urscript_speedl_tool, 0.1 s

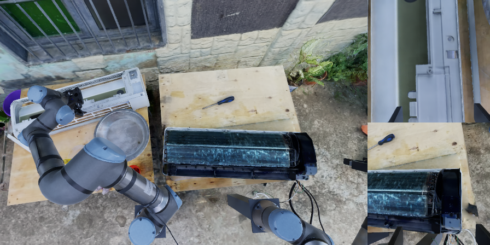R 621 732 58, -23 92 32, 97 23 4, 87. L -573 1060 393, 13 97 19, 30 15 -94, 88. Camera 1143, 0 96 27, 100 0 0

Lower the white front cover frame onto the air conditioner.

speedl(in_tool([0.000, 0.000, 0.000, 0.00, 0.00, 0.00]), a=5) # right
rq_move(1) # right
speedl(in_tool([-0.003, 0.002, 0.032, 0.00, 0.00, 0.00]), a=5) # left
rq_move(0) # left
